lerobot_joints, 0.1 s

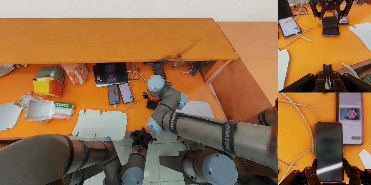R joints -39 -96 -132 -41 78 70, 404 -149 37, 17 -12 -98, -34 -94 6, 64. L joints -155 -116 -145 27 123 -36, 206 -63 42, 70 -22 -67, -31 -95 0, 10. Camera 71 -7 759, 48 -5 -87, -6 -100 3
{"right_j1.pos": -38.6, "right_j2.pos": -96.1, "right_j3.pos": -131.9, "right_j4.pos": -41.4, "right_j5.pos": 77.8, "right_j6.pos": 70.4, "right_grip.pos": 73, "left_j1.pos": -155.2, "left_j2.pos": -115.6, "left_j3.pos": -145.1, "left_j4.pos": 27.3, "left_j5.pos": 122.9, "left_j6.pos": -36.4, "left_grip.pos": 12}

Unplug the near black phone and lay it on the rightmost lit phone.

{"right_j1.pos": -38.4, "right_j2.pos": -97.0, "right_j3.pos": -132.8, "right_j4.pos": -39.3, "right_j5.pos": 77.5, "right_j6.pos": 70.6, "right_grip.pos": 100, "left_j1.pos": -155.2, "left_j2.pos": -115.6, "left_j3.pos": -145.1, "left_j4.pos": 27.3, "left_j5.pos": 122.9, "left_j6.pos": -36.4, "left_grip.pos": 0}
